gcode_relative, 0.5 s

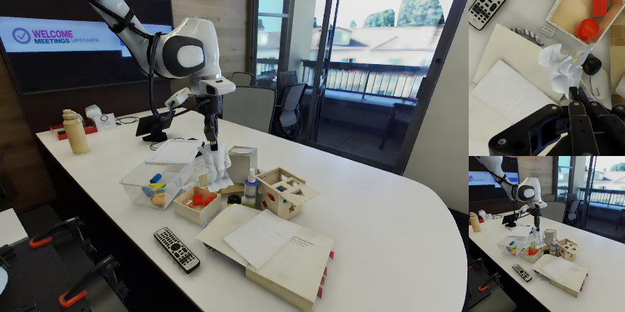R 590 -56 305, 6 -4 -100, 79 61 2, 2. Camera 112 -530 594, 70 57 -43, 63 -77 0

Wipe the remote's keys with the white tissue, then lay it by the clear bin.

G91 G1 X-49.2 Y-19.6 Z-25.1 A-1.9 B3.2 C8.8 S0.1
